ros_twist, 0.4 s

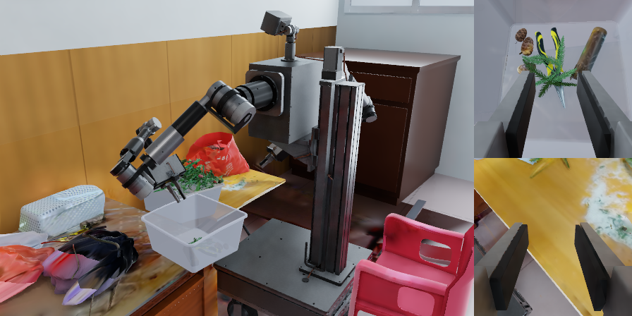R 273 -255 131, 52 54 -66, 73 -69 1, 26. L 230 397 204, -64 -1 -76, 8 99 -8, 24. Camera -795 1445 896, 55 -76 -34, -81 -59 0

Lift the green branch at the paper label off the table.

right_twist: {linear: {x: 0.000, y: 0.000, z: 0.000}, angular: {x: 0.00, y: 0.00, z: 0.00}}
right_gripper: {position: 0.026}
left_twist: {linear: {x: 0.046, y: -0.193, z: 0.135}, angular: {x: 0.08, y: -0.04, z: 0.22}}
left_gripper: {position: 0.024}
